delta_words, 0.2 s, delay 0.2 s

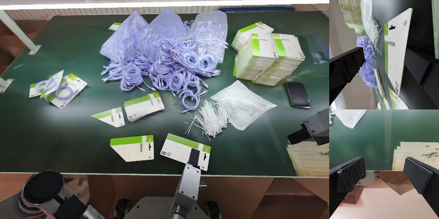R 436 416 136, -1 100 -2, 100 1 -2, 72. L 85 501 89, 33 47 82, -17 88 -44, 72. Camera 552, -2 86 52, 100 2 0

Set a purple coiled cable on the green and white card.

L left 12 up 27 near 1 tipnear 2 ccw 2 tipright 2 open 1
